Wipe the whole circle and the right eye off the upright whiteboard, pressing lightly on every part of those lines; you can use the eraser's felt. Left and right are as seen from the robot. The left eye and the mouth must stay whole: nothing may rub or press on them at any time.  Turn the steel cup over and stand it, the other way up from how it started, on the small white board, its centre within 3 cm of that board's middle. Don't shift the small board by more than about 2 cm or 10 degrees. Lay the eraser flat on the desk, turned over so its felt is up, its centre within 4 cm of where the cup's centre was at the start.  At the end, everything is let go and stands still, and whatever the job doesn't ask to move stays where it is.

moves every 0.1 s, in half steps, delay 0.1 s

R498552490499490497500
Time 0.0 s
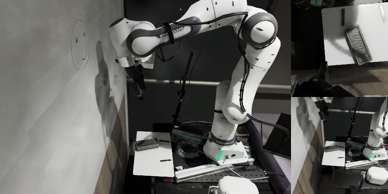C534 R500632452529596499490502401088e597547439

R493604481498482495500
R489650473499472493494
R487676472499468493494
R486682473500466491492
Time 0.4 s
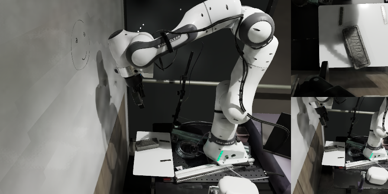C534 R500646449532595500497501400085e593547439

R485678475500466491500
R483666481499468493495
R482656482500470496500
R484636492500474496500
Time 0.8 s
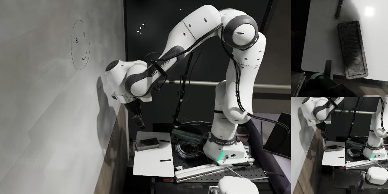C534 R499673444536593505512501401078e579550439

R485620499499480497500
R485578504500486500500
R487542505499490502500
R488512506499494502500
